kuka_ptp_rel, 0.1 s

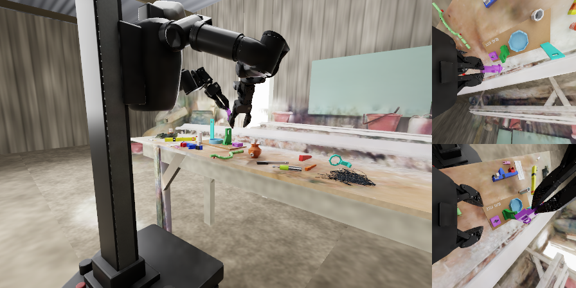R joints -34 -67 39 -129 -60 61 8, 422 -181 135, 38 43 -82, 81 -58 7, 60. L joints -53 24 -69 -123 129 -55 76, 475 -65 233, 52 -39 -76, 69 -34 64, 8. Camera -577 -840 258, 76 62 -18, 63 -77 0

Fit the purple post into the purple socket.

R: GRIP(59.8)
L: PTP_REL {A1 0.04, A2 -0.59, A3 -0.23, A4 0.30, A5 0.04, A6 -0.52, A7 -0.55}
L: GRIP(0.0)
